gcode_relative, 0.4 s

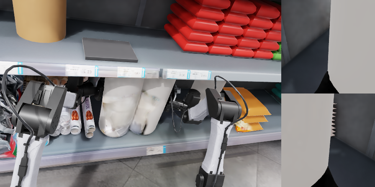R 469 -249 141, 55 83 -3, 83 -55 -3, 0. L 484 -12 194, 36 -93 -10, -93 -36 6, 0. Camera -248 198 761, 71 -36 -60, -28 -93 23

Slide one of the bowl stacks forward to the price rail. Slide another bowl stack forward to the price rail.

T1 G91 G1 X-10.8 Y1.8 Z0.8 A-0.1 B0.1 C0.3 S0.0
T2 G91 G1 X-9.7 Y1.9 Z0.0 A-0.2 B0.0 C0.1 S0.0
